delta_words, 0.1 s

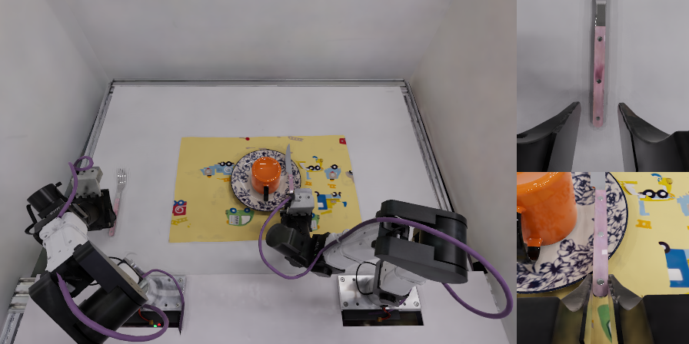R 100 798 335, -2 29 96, 100 -3 3, 12. L -421 791 303, -5 79 61, 100 0 9, 35. Camera 851, 0 87 49, 100 0 0

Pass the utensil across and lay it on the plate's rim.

R left 1 down 2 near 1 tipleft 1 close 12 L right 3 down 5 away 1 tipaway 1 cw 2 open 1
